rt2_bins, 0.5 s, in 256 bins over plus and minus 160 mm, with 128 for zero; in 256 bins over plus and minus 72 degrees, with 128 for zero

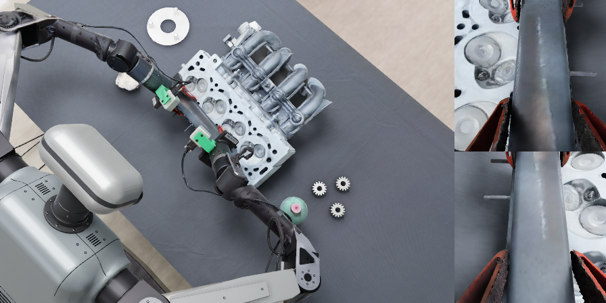R 423 -15 125, 39 65 -65, 89 -11 43, 50. L 439 107 125, 21 -75 -62, -90 10 -43, 50. Camera 153 -307 1424, 20 18 -96, 69 -73 1

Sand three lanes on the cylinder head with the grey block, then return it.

0 125 104 127 128 128 128 232 125 104 129 128 128 128 235
